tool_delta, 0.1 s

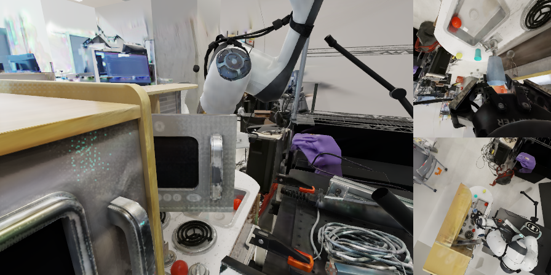R -15 222 655, -20 70 68, -96 1 -29, 48. Camera 537, 0 30 95, 100 0 0

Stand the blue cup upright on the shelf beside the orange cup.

R481515446480500482460
